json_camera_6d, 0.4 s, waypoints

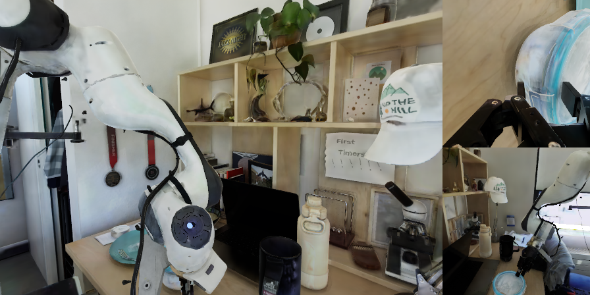R -102 349 635, -16 64 75, -16 -77 62, 46. Camera 490, 0 -99 -11
{"arm": {"position": [-0.102, 0.349, 0.635], "rotation": [-0.973, 0.019, -0.228, -0.161, -0.766, 0.623], "gripper": 0.046}}

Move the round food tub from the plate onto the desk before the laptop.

{"arm": {"position": [-0.101, 0.343, 0.637], "rotation": [-0.974, 0.029, -0.226, -0.165, -0.774, 0.611], "gripper": 0.046}}
